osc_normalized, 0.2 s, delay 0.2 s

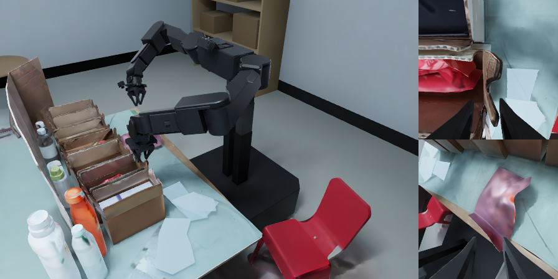R 417 -323 198, 26 61 -75, 40 -78 -49, 32. L 600 120 200, 7 -12 -99, -100 -2 -7, 31. Base. Camera 903 992 893, -48 -67 -56, -81 58 0

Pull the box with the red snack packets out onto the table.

[0.000, 0.000, 0.000, 0.000, 0.000, 0.000, 0.37, 0.024, 0.017, -0.131, 0.025, 0.000, -0.002, 0.41, 0.000, 0.000, 0.000]
